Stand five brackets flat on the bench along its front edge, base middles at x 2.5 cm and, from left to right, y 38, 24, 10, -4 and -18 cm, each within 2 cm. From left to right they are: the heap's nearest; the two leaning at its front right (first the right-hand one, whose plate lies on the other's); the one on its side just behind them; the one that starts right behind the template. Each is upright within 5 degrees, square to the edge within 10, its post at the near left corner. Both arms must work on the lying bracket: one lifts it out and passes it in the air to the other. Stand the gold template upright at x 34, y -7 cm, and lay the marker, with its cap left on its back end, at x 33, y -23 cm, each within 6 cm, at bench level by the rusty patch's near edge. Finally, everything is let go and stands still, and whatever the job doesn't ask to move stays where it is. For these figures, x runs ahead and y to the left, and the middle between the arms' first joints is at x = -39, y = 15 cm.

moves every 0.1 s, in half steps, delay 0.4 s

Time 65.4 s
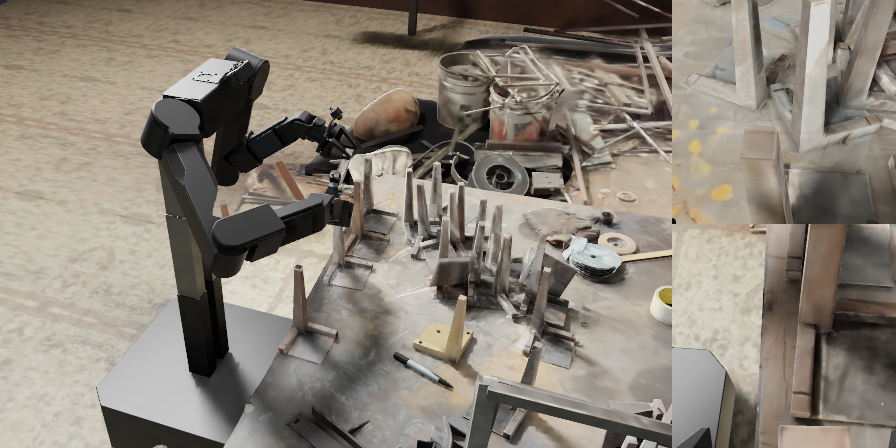C534 R500767655523566571596498471063e440720563 L511755722587541471468500405063e409780759

R496508501
R498506501
R498504501
hold
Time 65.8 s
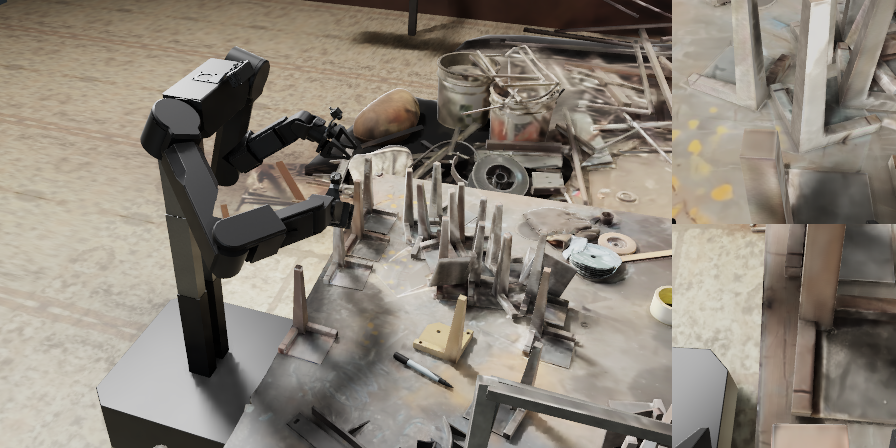C534 R500769655522566571596499471063e440720563 L511755722587541471468500405063e409780759

hold
hold
R496484476500502500500
R491468452
